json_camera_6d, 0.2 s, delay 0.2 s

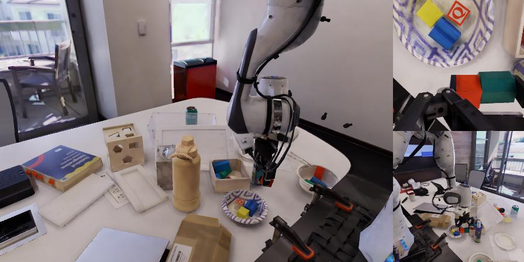R 222 157 851, 1 89 45, -10 -45 89, 68. Camera 639, 2 -88 -47
{"arm": {"position": [0.222, 0.157, 0.851], "rotation": [-0.995, 0.057, -0.080, -0.097, -0.448, 0.889], "gripper": 0.068}}

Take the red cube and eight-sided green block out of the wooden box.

{"arm": {"position": [0.264, 0.213, 0.866], "rotation": [-0.994, 0.034, -0.100, -0.105, -0.466, 0.879], "gripper": 0.050}}
